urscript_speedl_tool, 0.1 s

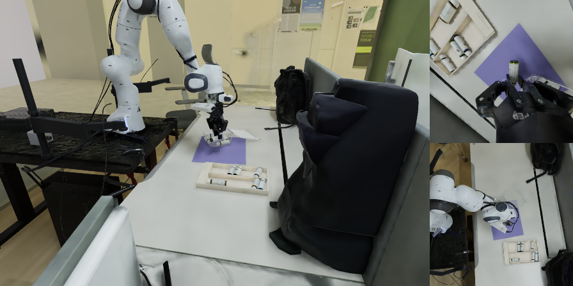R 15 472 1138, 8 99 -10, -64 13 75, 23. Camera 570, 0 41 91, 100 0 0

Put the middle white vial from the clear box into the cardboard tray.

speedl(in_tool([0.078, -0.110, 0.014, -0.09, -0.01, 0.06]), a=5)
rq_move(255)
